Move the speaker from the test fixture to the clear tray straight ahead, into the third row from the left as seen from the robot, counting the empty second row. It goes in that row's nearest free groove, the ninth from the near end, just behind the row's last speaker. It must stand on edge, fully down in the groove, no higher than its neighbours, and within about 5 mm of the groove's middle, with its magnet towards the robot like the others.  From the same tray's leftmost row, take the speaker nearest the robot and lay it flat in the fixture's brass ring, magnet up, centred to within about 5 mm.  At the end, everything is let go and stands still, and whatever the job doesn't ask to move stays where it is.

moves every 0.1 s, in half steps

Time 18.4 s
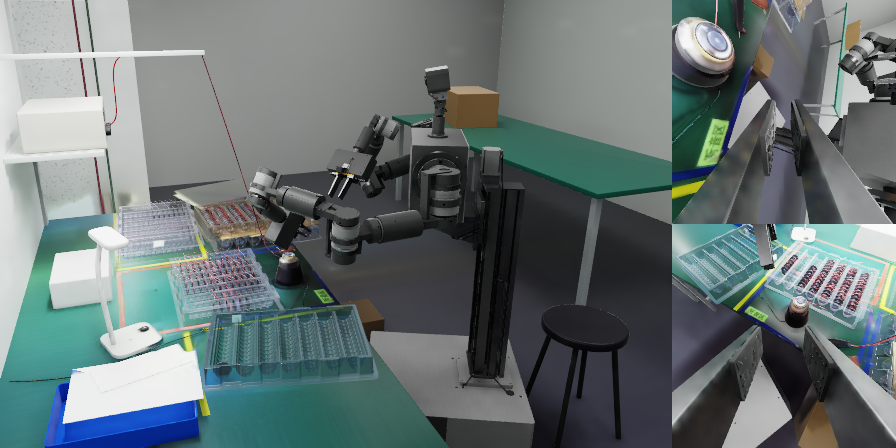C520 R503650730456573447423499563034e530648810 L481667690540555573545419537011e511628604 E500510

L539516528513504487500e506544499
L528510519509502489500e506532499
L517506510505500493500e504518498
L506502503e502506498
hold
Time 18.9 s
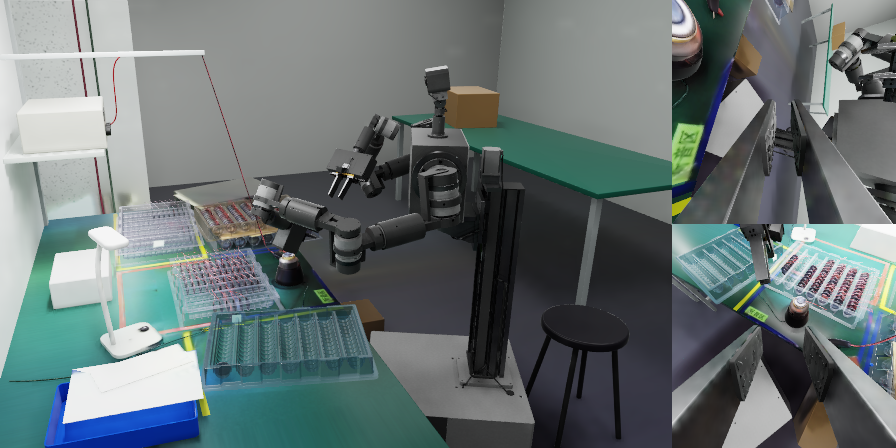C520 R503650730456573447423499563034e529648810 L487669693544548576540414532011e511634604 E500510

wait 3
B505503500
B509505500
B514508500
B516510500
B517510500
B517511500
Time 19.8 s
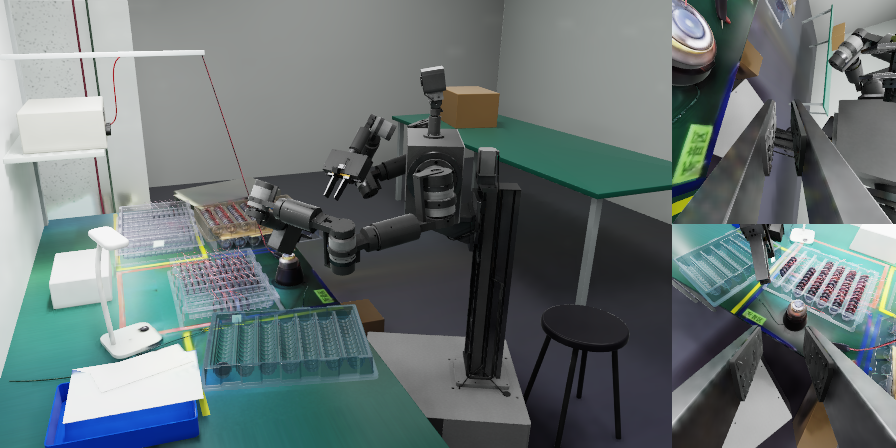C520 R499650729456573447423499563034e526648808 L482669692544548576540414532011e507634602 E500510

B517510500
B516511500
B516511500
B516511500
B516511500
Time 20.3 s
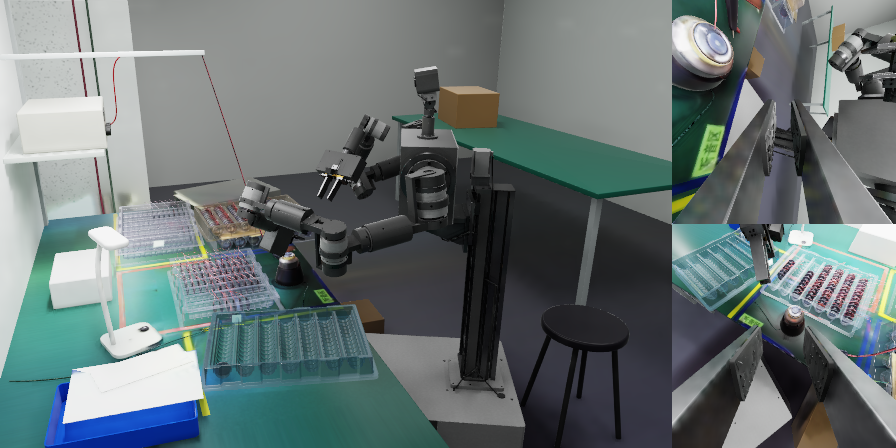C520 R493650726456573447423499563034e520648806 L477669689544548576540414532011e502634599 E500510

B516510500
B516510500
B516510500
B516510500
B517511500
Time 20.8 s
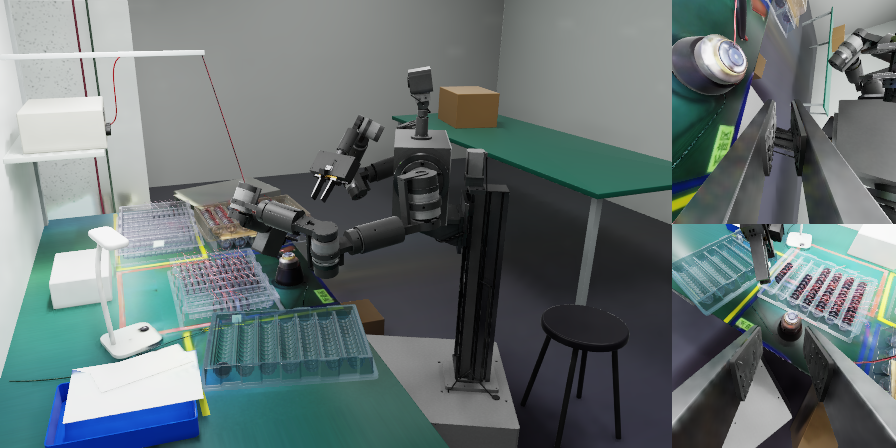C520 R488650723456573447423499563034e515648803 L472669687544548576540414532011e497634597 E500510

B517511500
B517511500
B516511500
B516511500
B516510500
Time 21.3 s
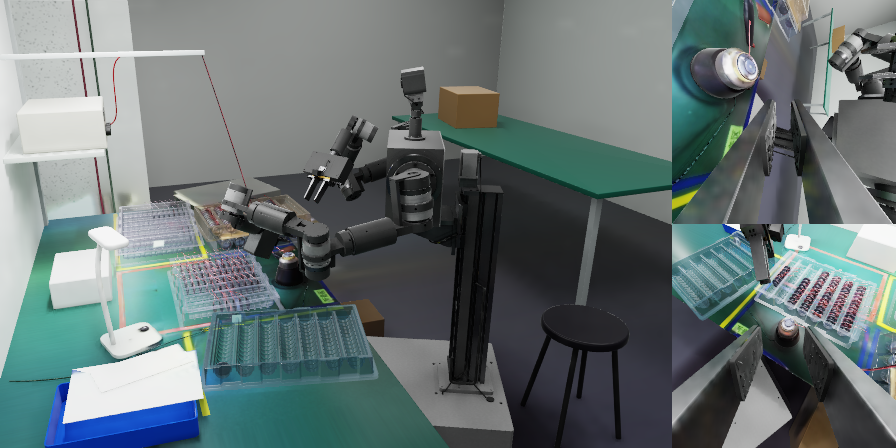C520 R482650721456573447423499563034e509648801 L466669684544548576540414532011e491634594 E500510

B516510500
B516510500
B516511500
B516511500
B516511500
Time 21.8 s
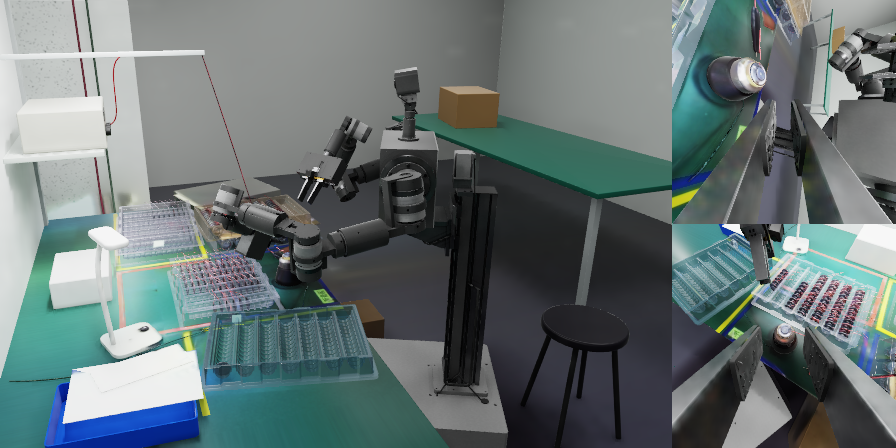C520 R477650718456573447423499563034e504648798 L461669681544548576540414532011e486634592 E500510

B517511500
B517510500
B517510500
B516510500
B516511500
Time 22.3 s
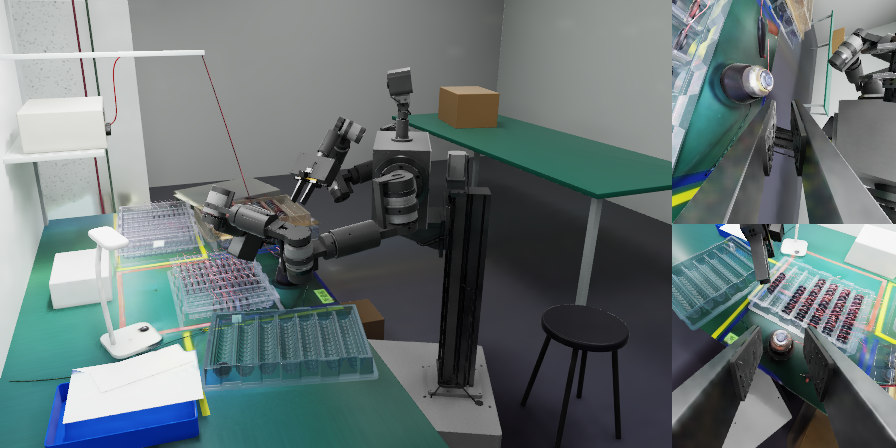C520 R472650716456573447423499563034e498648796 L455669679544548576540414532011e480634589 E500510

B516511500
B516511500
B516511500
B516511500
B516510500
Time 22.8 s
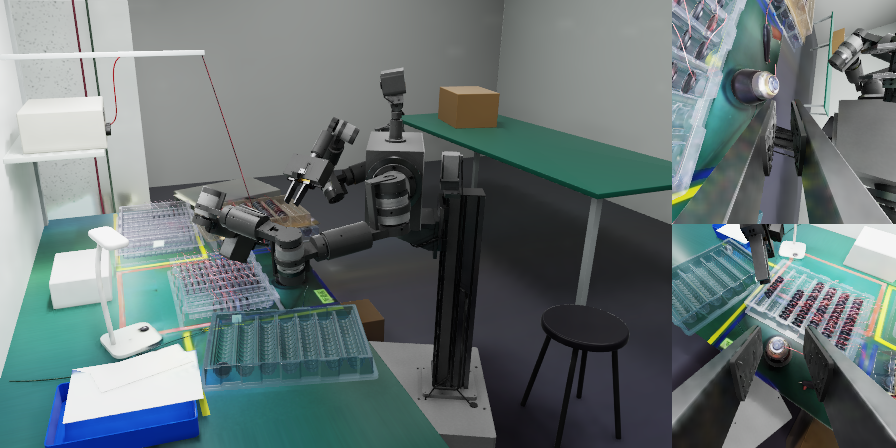C520 R466650713456573447423499563034e493648793 L450669676544548576540414532011e475634586 E500510

B516510500
B516510500
B516511500
B517511500
B517511500
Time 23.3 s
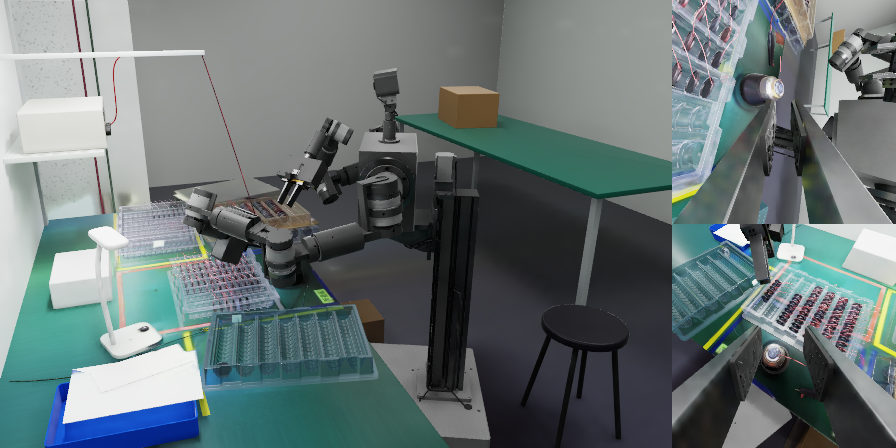C520 R461650710456573447423499563034e488648790 L445669674544548576540414532011e470634584 E500510

B517511500
B512508500
B508505500
hold
hold
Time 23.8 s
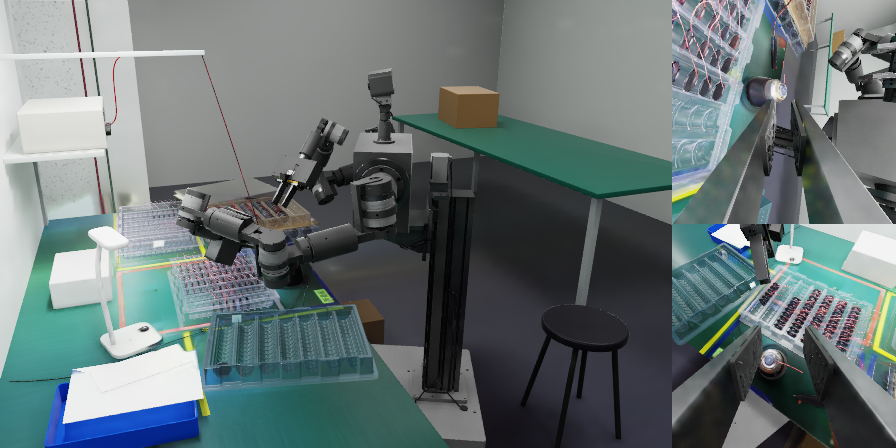C520 R457650709456573447423499563034e485649790 L441669672544548576540414532011e466634582 E500510

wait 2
R498514496e503510508
R493548489498496502500e509532527
R494592481498490502500e519556548
R508630477500484502500e531570559
R530646479502482498500e539570560
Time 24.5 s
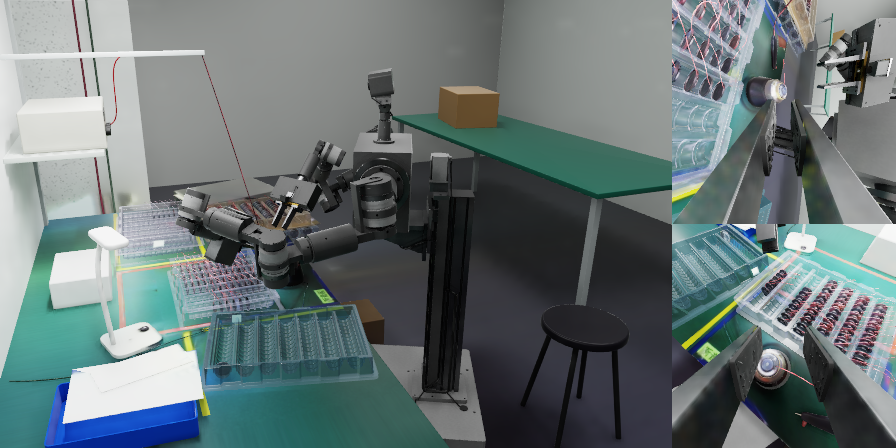C520 R458672704460572443417498556034e488659798 L441669672544548576540414532011e466634582 E500510

R544632483502482496500e538558550
R537588490502486496500e528538533
R516534498e511514513
R502504500
hold
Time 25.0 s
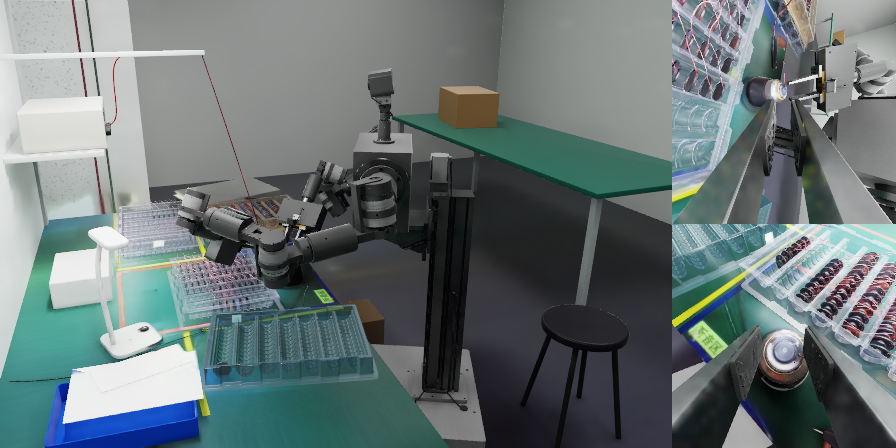C520 R464687702467574441413500549034e493666804 L441669672544548576540414532011e466634582 E500510

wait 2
R498502500
R498504500
R498504498
R498504498
R498504500
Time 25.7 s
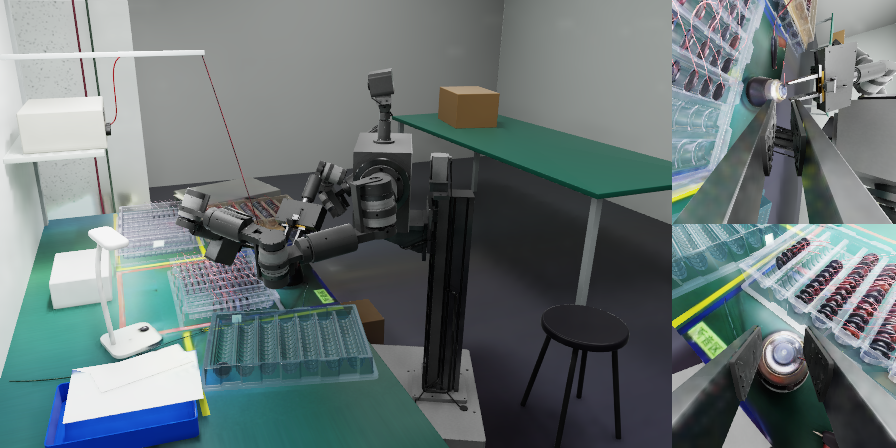C520 R463687702466573441413500549034e493666805 L441669672544548576540414532011e466634582 E500510

R500504500
R500504500e495494509
R500504500e495492511
R498504502
R498506500
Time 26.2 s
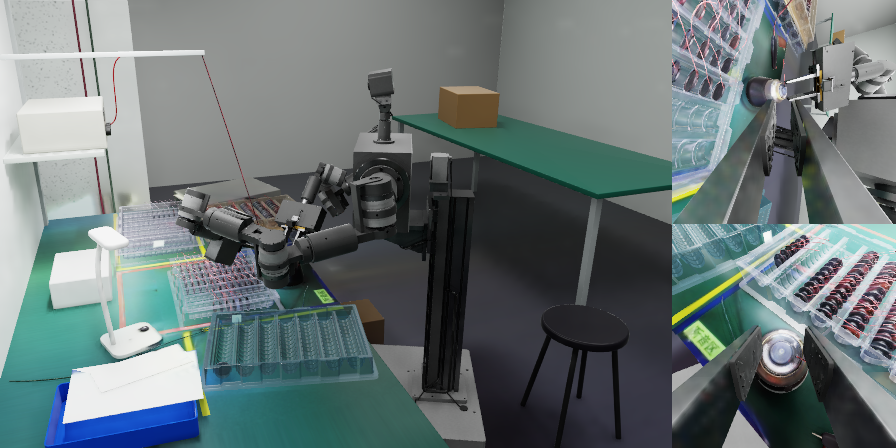C520 R463688702466573441413499549034e493666806 L441669672544548576540414532011e466634582 E500510

R500506500
R500504500
R500504500
R500504500
R500504500
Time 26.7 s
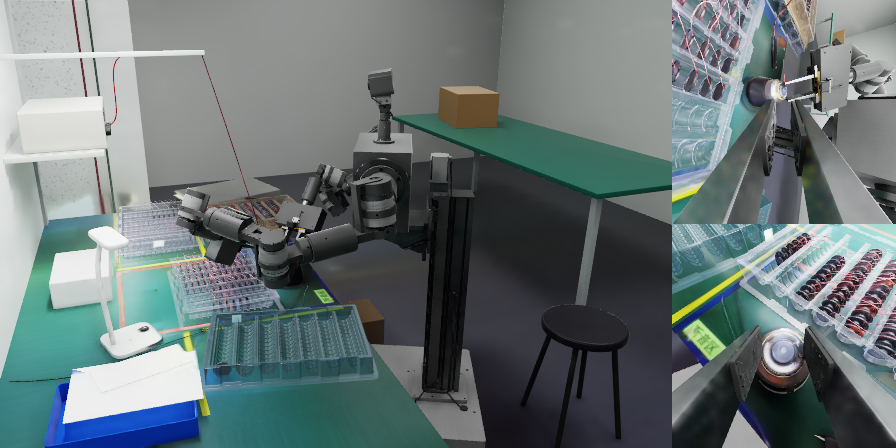C520 R463689702466573441413500549034e493666806 L441669672544548576540414532011e466634582 E500510

R500504500
R500506500
R500506500
R500506500
R500500500
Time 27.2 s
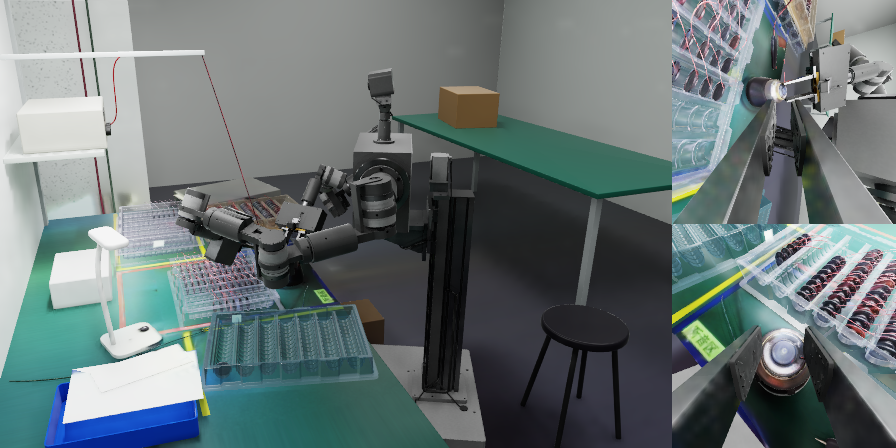C520 R463690702466573440413500549034e494667806 L441669672544548576540414532011e466634582 E500510

R500500500
hold
R500500500
R500496500
R502496502
hold
R500500500500500500495
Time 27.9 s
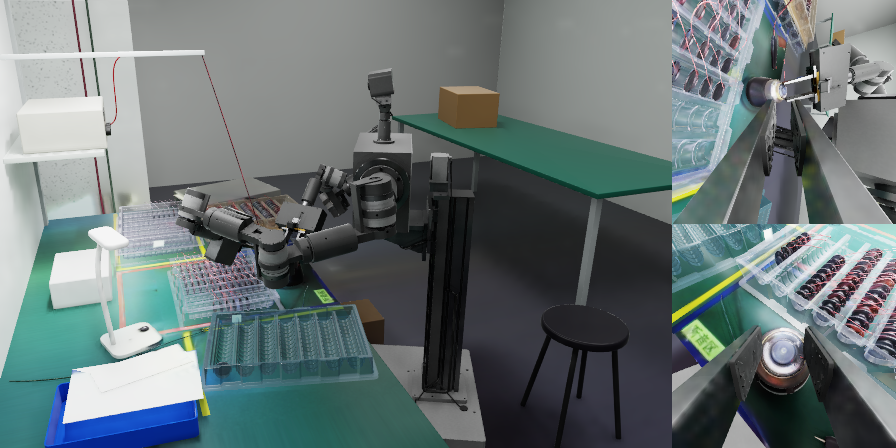C520 R463690702466573441413499549032e494667806 L441669672544548576540414532011e466634582 E500510

R500500500500500500495
R500500500500500500490
R500500500500500500490
R500500500500500500490
R500500500500500500490
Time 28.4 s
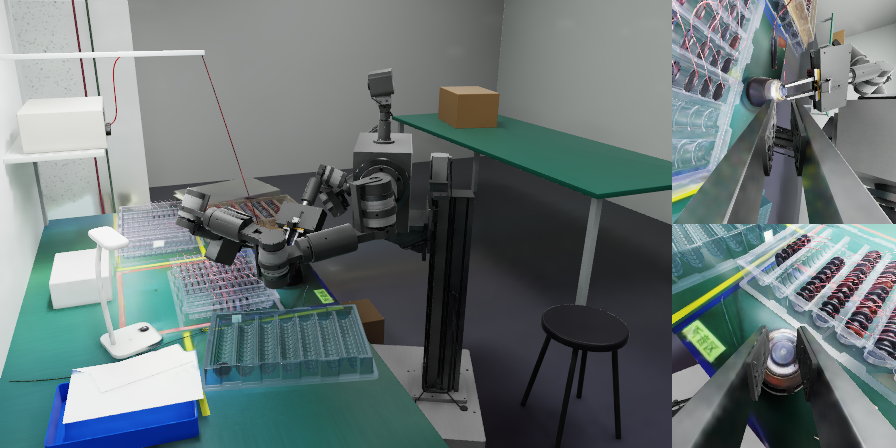C520 R463689702466573440413499549021e494667806 L441669672544548576540414532011e466634582 E500510

R500500500500500500490
R500500500500500500495
R500500500500500500495
R500500500500500500495
R500498500500500500505
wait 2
R500474500
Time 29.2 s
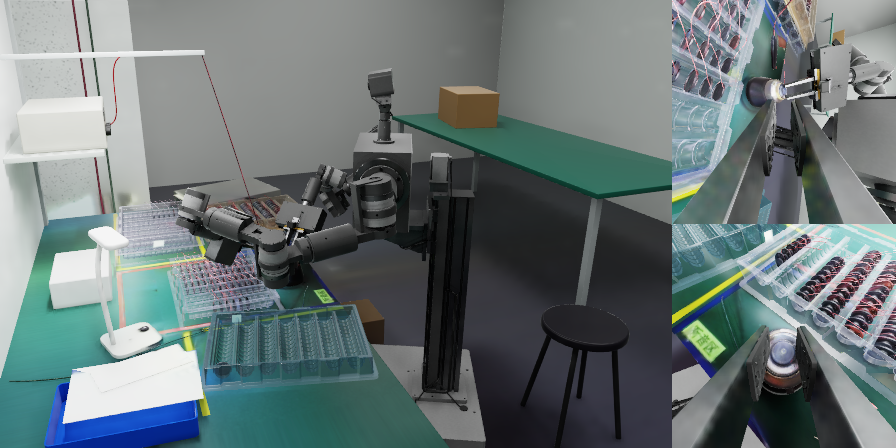C520 R463689702466573441413499549021e493666806 L441669672544548576540414532011e466634582 E500510

R500448500
R500462500
R500488498
hold
hold
R494496497498502502500e500500500
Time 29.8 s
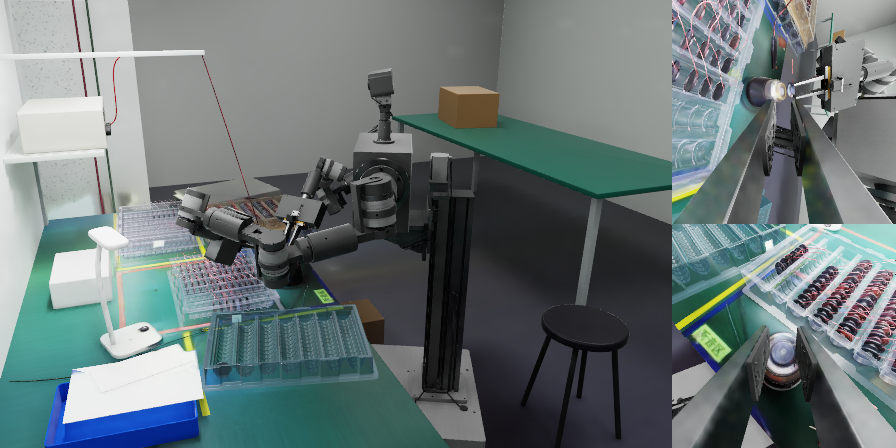C520 R463683702466573441413499549021e491664804 L441669672544548576540414532011e466634582 E500510

R478492484492506505500e504504498
R458486468485510512500e505508493
R443480458482512518500e509510491
R439472452478512522500e511512489
R442468448477510525500e511514489
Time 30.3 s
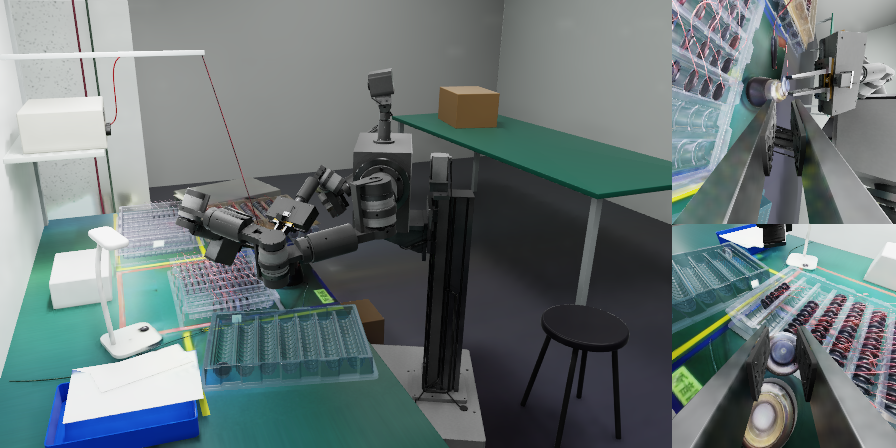C520 R450678692451557435418495558021e493666803 L441669672544548576540414532011e466634582 E500510

R452466447479506528500e513514489
R466464447479500530500e513514489
R481468452483496528500e513514491
R493474456486494524500e511512489
R502480466490494519500e509508491
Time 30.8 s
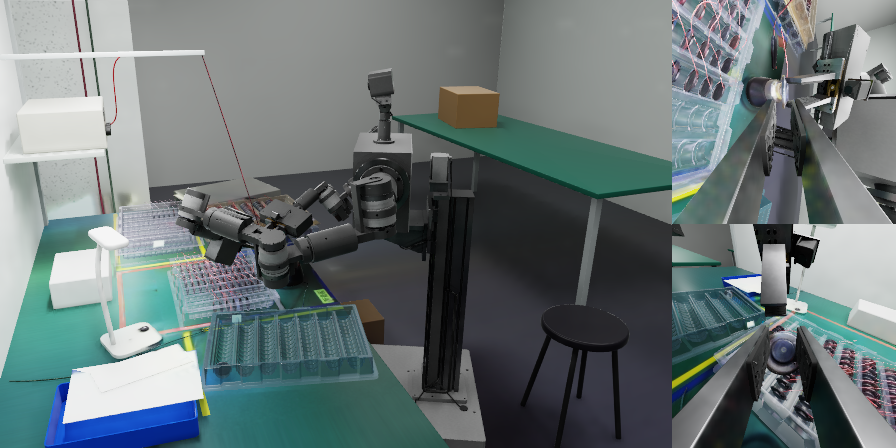C520 R444670680441533426420485558021e496669800 L441669672544548576540414532011e466634582 E500510

R504488479495496511500e505504493
R501496492e502500496
hold
hold
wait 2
L502502502
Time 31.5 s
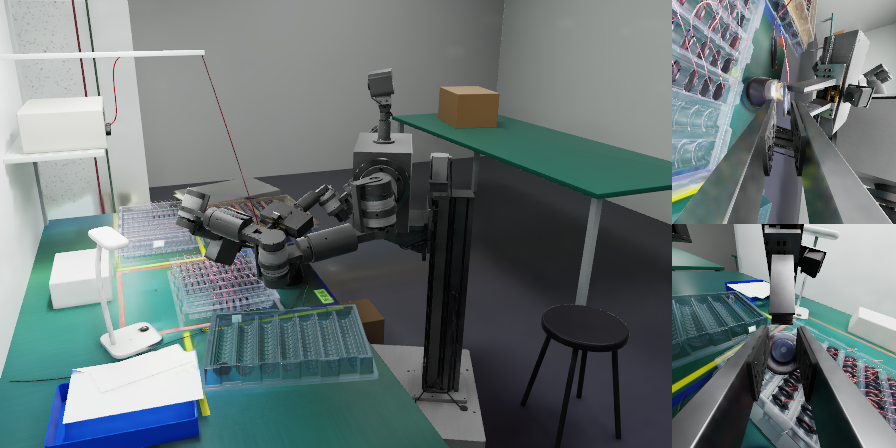C520 R445670678441530425420483557021e497670799 L441669672544548576540414532011e466634582 E500510

L503504506
L503504506
L503502506
L503502506
L502504504
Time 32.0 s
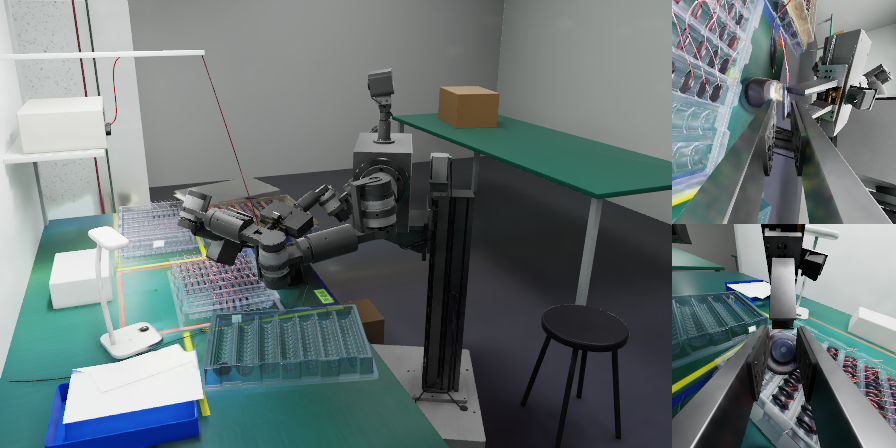C520 R445670678441530425420484557021e497670799 L442670673544548576539414531011e466635582 E500510

L502502504
L502502504
L502502504
L500502504
L500502504
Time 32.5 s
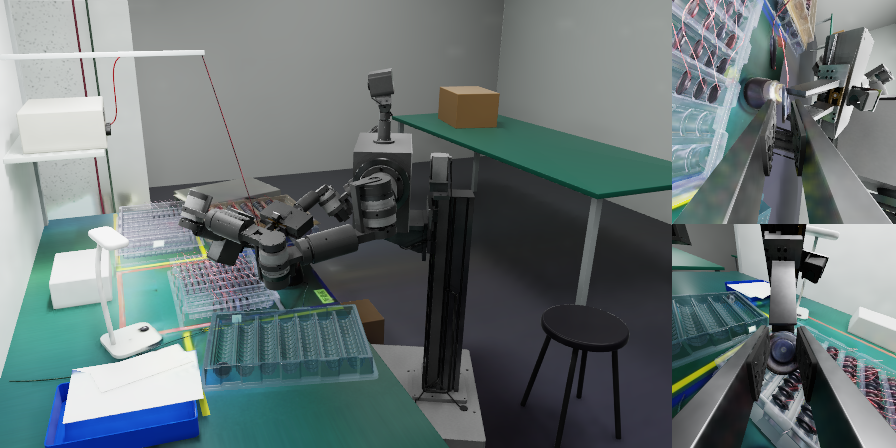C520 R445670678441530425420484557021e497670799 L442670674544548576539414531011e466635582 E500510

L502502504
L502502504
L502502504
L502502504
L502502504
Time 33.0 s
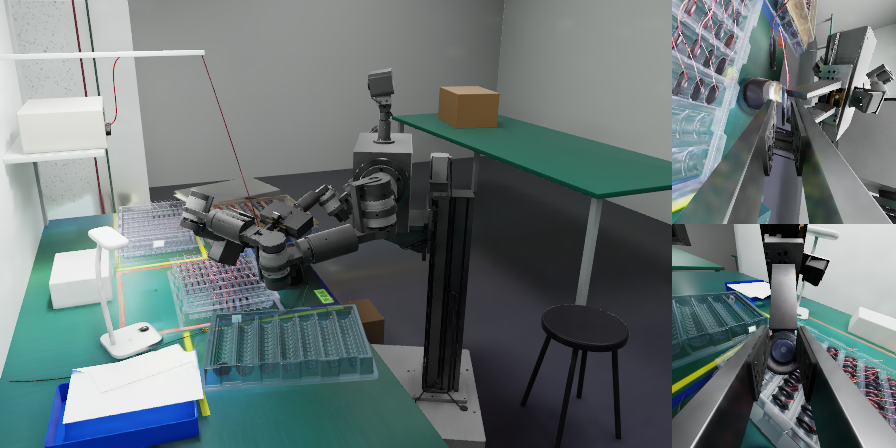C520 R445670678441530425420484557021e497670799 L443671675544548576539414531011e466635583 E500510

hold
hold
hold
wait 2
L500500500500502500495
L500500500500502500495
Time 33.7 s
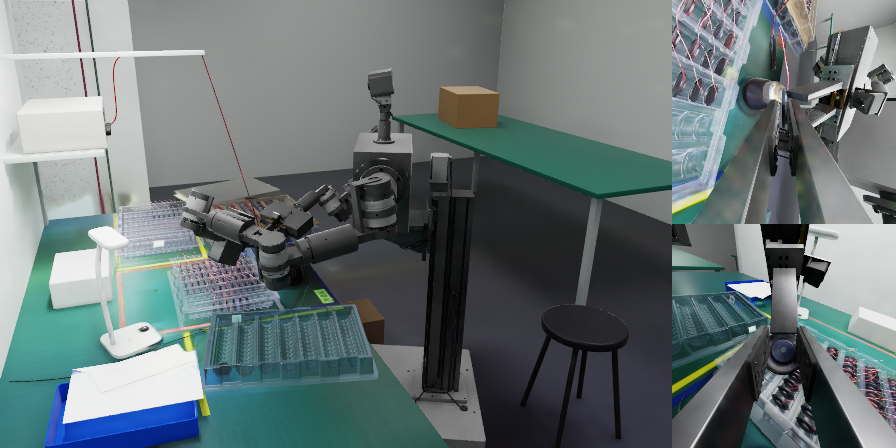C520 R445670678441530425420484557021e497670799 L443671676544548576539414531004e466635583 E500510

L500500500500500500495
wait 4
L500500500500500500506
hold
hold
hold
R500500500500500500514
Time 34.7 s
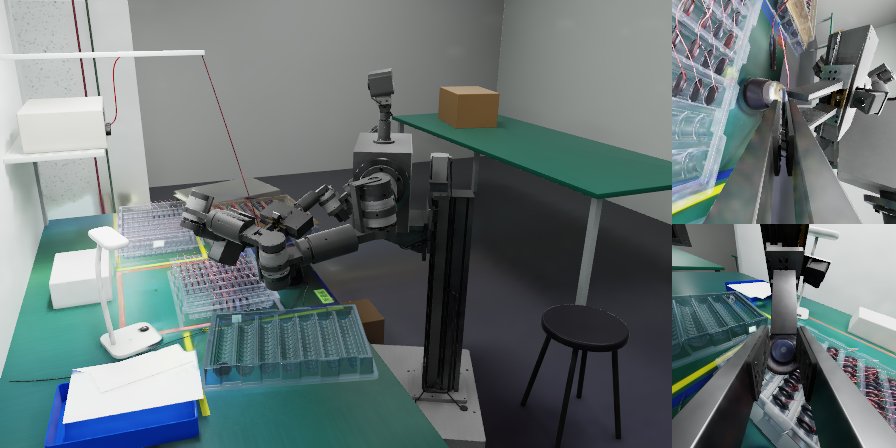C520 R445670678441530425420484557025e497670799 L443671676544548576540414531002e466635583 E500510

R502500500500500500512
hold
hold
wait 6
L494508501496502504500e497496506
L480534502486506518500e488486519
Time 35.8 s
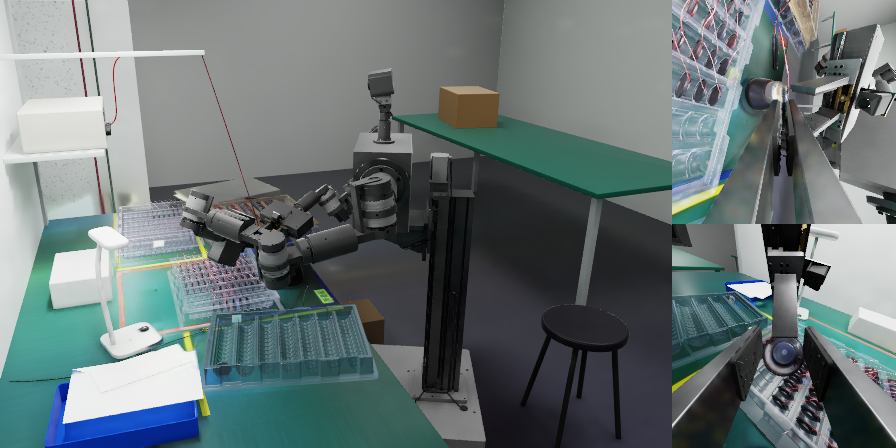C520 R445670678441530425420483557033e497670799 L442673676544551574543416533002e465634585 E500510

L458562503474512535500e480472536
L435574495463518552500e475458551
L410570483456522563500e476448559
L391554473453526567500e479442565
L382528466453530565500e483442566
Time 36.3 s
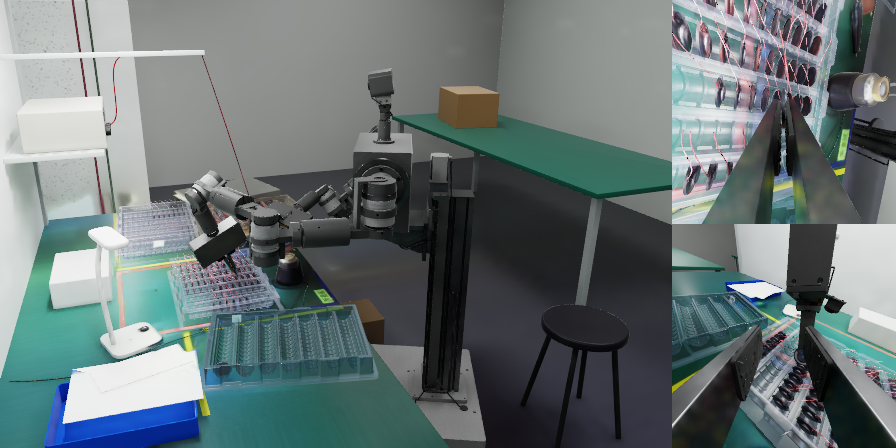C520 R445670678441530425419483557033e496670799 L420690671517590541583465543002e460623598 E500510

L384502468456528561500e488448560
L405486474465522548500e495460545
L442484484479514528500e499474526
L477492494493506511500e499490510
L494498499
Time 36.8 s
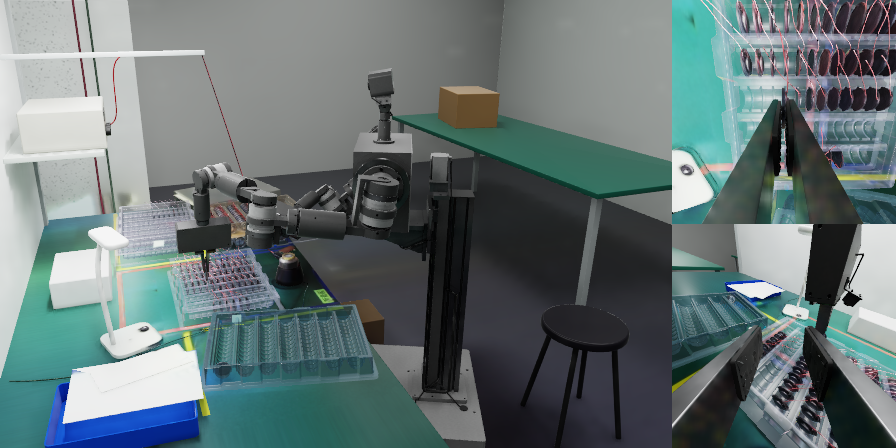C520 R445670678441530425420483557033e497670799 L403689667494598520594499534002e458616607 E500510

hold
hold
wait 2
L502522502e500510500
L505564508e498532500
L509574507e498536500
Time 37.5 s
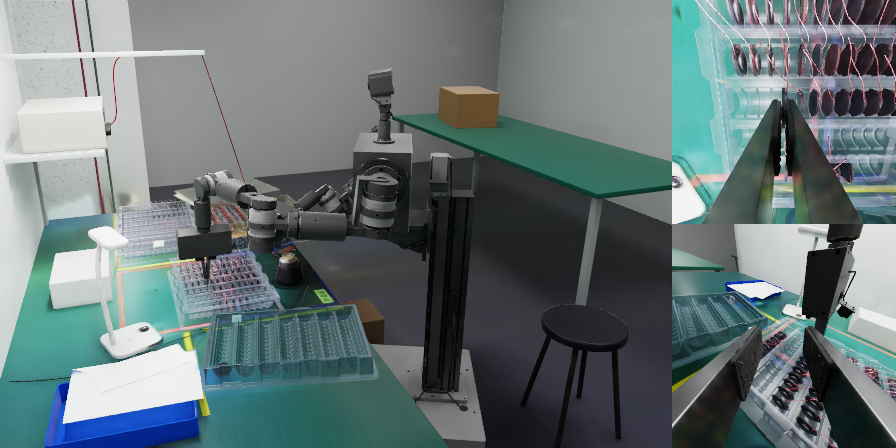C520 R445670678441530425420483557033e497670799 L404697668493598520594500534002e458619607 E500510

L506538501e500518500
L500508500
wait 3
L500500498
L500502498
L500504500
L500504500
L500504500
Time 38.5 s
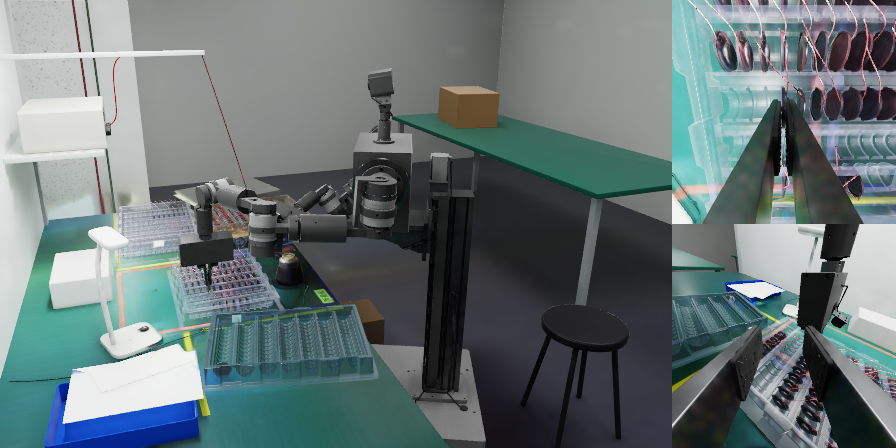C520 R445670678441530425420483557033e497670799 L404701668493598520594499534002e458621606 E500510

L500504498
L500506498
L500506500
L500504500
L500504500
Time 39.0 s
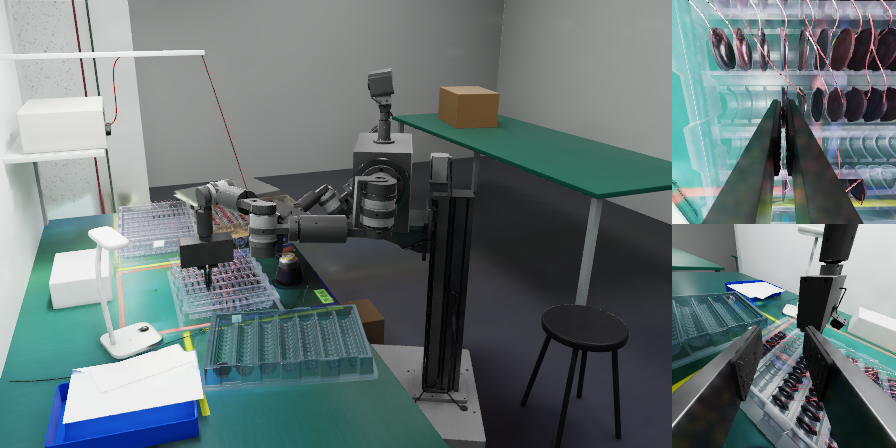C520 R445670678441530425420483557033e497670799 L404702668493598520594499534002e458622606 E500510

L500506498
L500506500
hold
L500502498
L500504498
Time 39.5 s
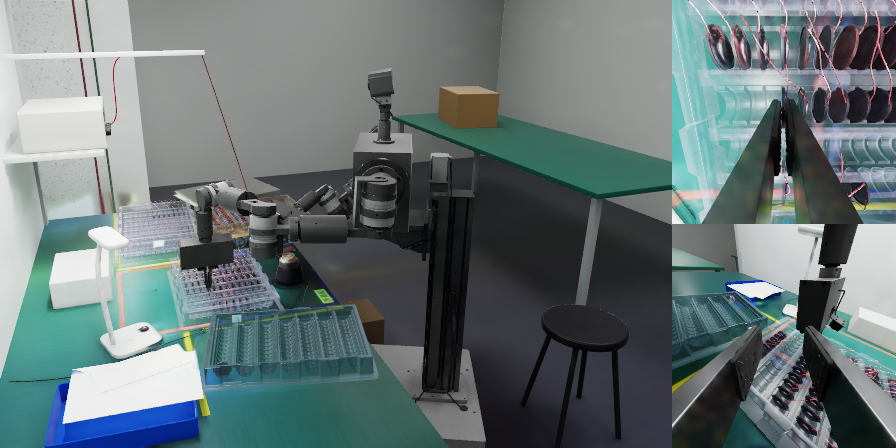C520 R445670678441530425420483557033e497670799 L404703668493598520594499534002e458623606 E500510

L500506500
L500504500
L500504500
hold
L500504498
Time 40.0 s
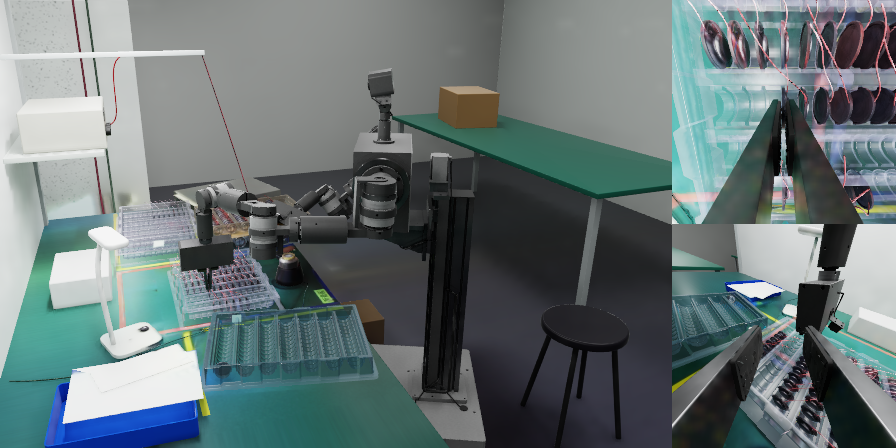C520 R445670678441530425420483557033e497670799 L404704668493598520594499534002e458623606 E500510

L500504498
L500506500
L500506500
L500504500
L500502500
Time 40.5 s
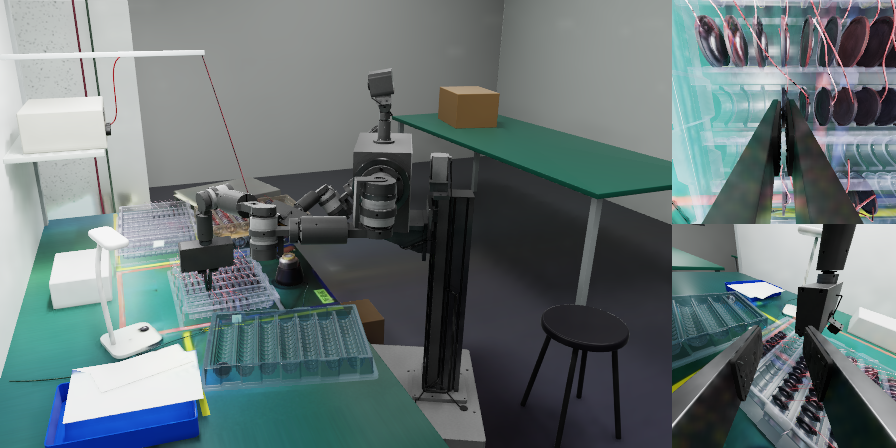C520 R445670678441530425420483557033e497670799 L404705668493598520594499534002e458624607 E500510

L500504498
L500504498
L500504500
L500506500
L500506500
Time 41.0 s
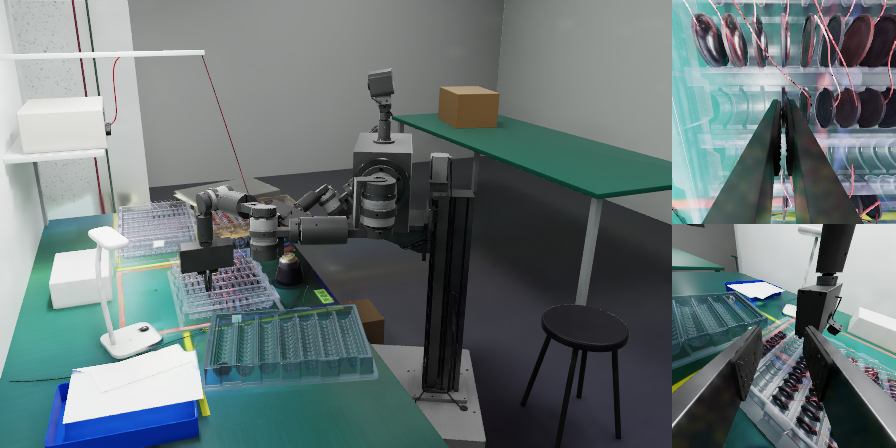C520 R445670678441530425420483557033e497670799 L404706668493598520594499534002e458624607 E500510

L500500500
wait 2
L500498500
L502496500
hold
L500498500500500500514
L500500500500500500511
hold
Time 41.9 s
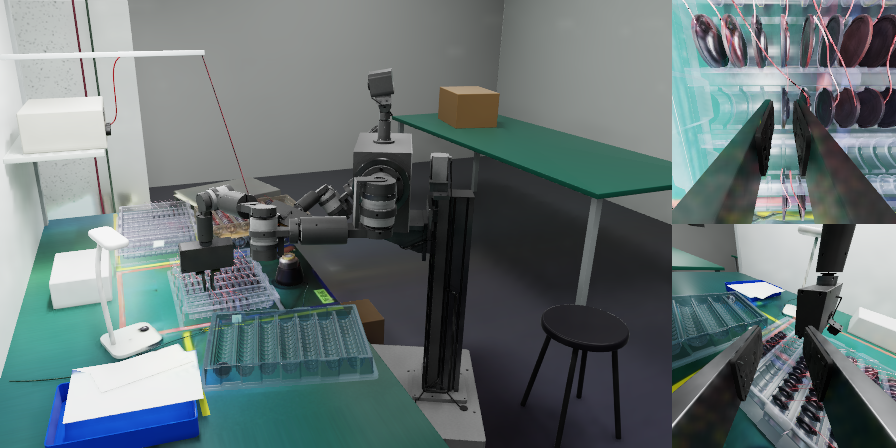C520 R445670678441530425420483557033e497670799 L404706668493598520594500534014e458624607 E500510

hold
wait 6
L500472500
L500442500
L498460500
L498490500
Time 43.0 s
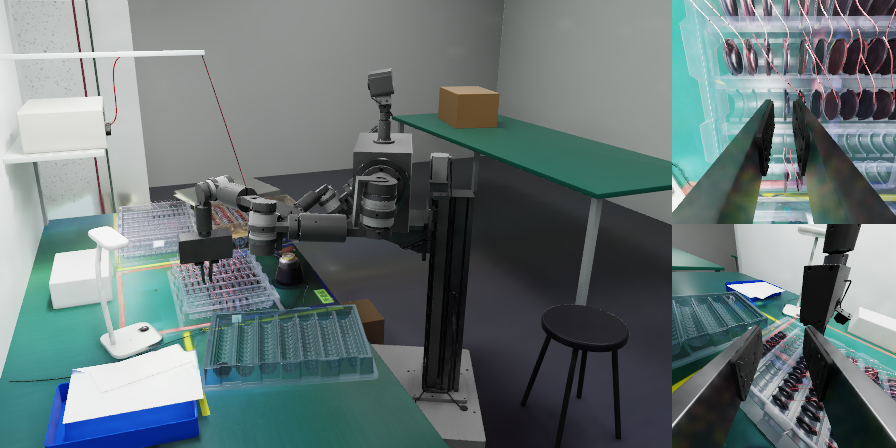C520 R445670678441530425420483557033e497670799 L404698668493598520594500534014e458620606 E500510

hold
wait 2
L508500497e501498494
L527500491496500496500e502494484
L550502480491500495500e503490475
L569504472487500495500e506488463
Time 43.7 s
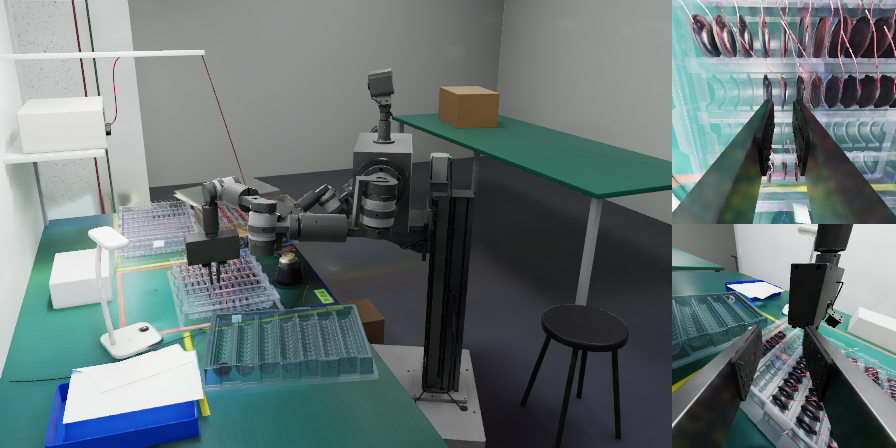C520 R445670678441530425420483557033e497670799 L412699665496599516594498534014e459619602 E500510

L580506461485500494500e507486457
L588506454485502494500e509486455
L587504450485502496500e511486455
L579504453486500498500e512488460
L562502461488500499500e509492471
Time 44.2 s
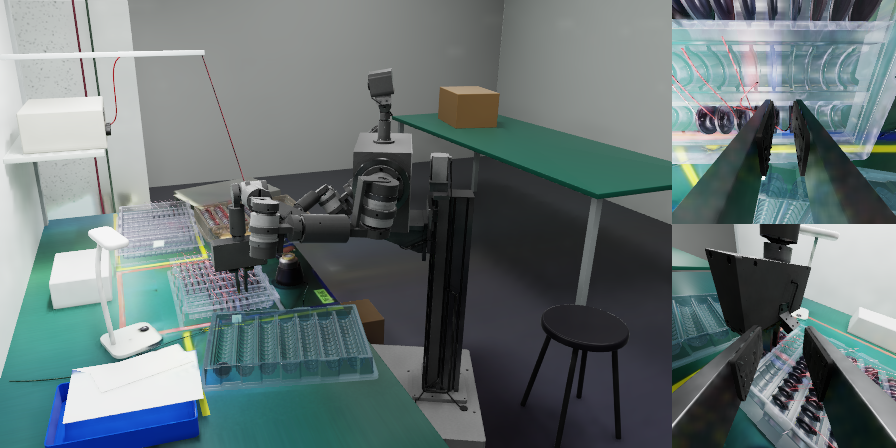C520 R445670678441530425420483557033e497670799 L434701654500600503594499534014e461616592 E500510

L536500476494500501500e506496481
L513500491e503498492
hold
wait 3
L498502500
L498506500
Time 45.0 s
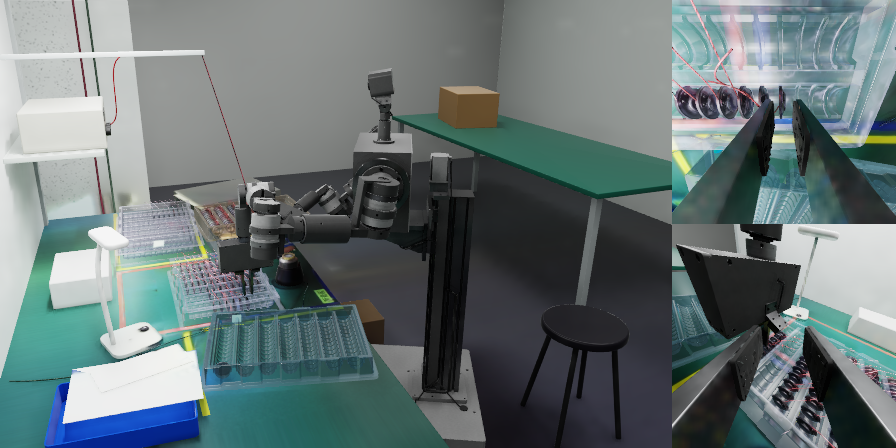C520 R445670678441530425420483557033e497670799 L437701652500600500594500534014e462616589 E500510

L500508500
L500508500
L500506500
L500506500
L500504500
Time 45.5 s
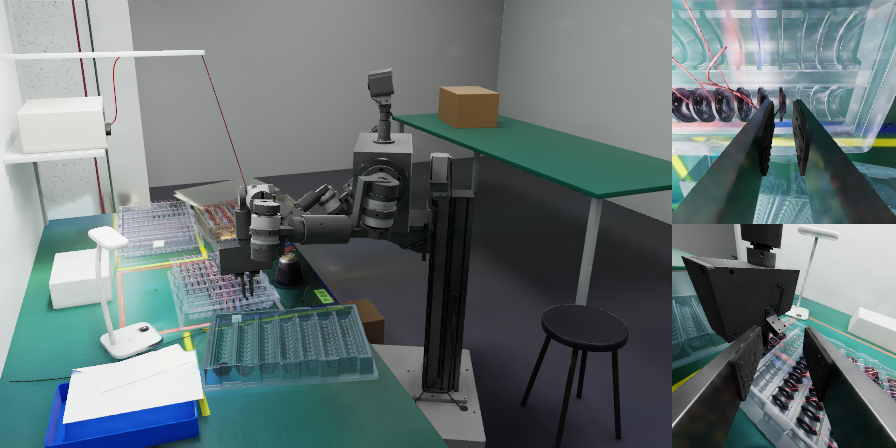C520 R445670678441530425420483557033e497670799 L437703652500600500594500534014e462617590 E500510

L500504500
L500504500
L500504498
L498504500
L498506500
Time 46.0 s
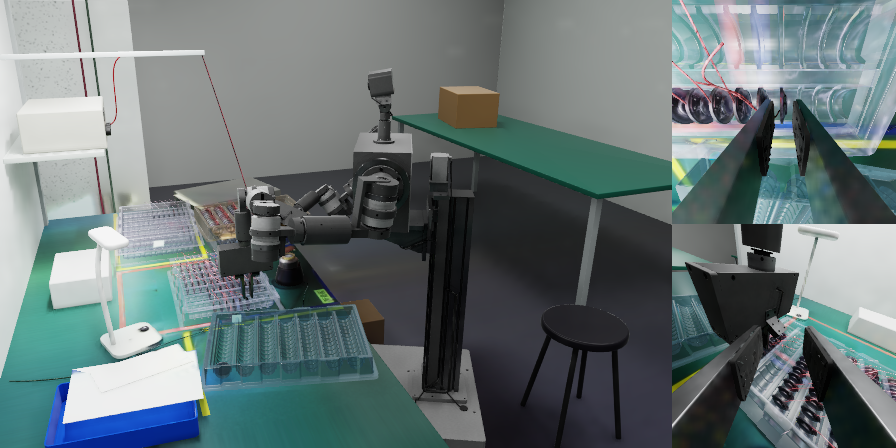C520 R445670678441530425420483557033e497670799 L437704651500600500594500535014e462617589 E500510

L500506500
L500504500
L500504500
L500504500
hold
